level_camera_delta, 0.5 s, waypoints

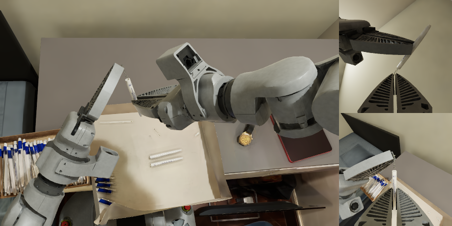R 22 558 244, -53 80 29, 63 15 76, 8. L -29 496 279, 45 -42 79, -17 83 53, 4. Camera 881, 14 92 37, 99 -15 0

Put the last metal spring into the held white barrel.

R500500500500500500496 L502507497500500500498
